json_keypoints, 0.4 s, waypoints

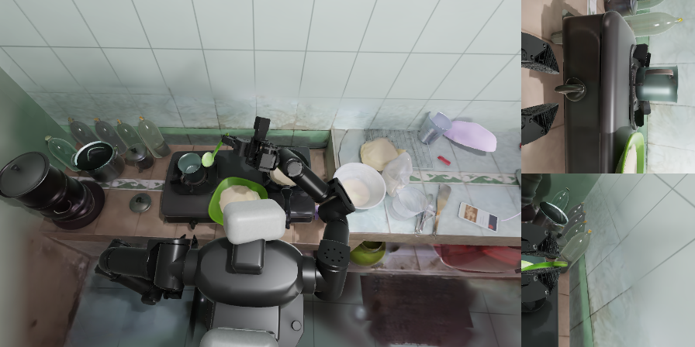R 516 142 493, 62 65 -43, 35 -73 -59, 11. L 207 320 109, 97 0 -26, 0 -100 0, 38. Camera -128 -41 1395, 47 3 -88, 6 -100 0
{"right": {"points": [441.4, 63.2, 544.6, 510.4, 152.9, 501.7, 521.5, 130.2, 483.4]}, "left": {"points": [90.9, 320.1, 139.9, 206.8, 290.8, 108.8, 206.8, 349.0, 108.6]}}

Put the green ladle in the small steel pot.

{"right": {"points": [495.5, 189.7, 549.5, 549.8, 281.3, 493.4, 559.9, 267.1, 483.6]}, "left": {"points": [90.9, 320.0, 139.8, 206.7, 290.6, 108.7, 206.8, 348.9, 108.6]}}
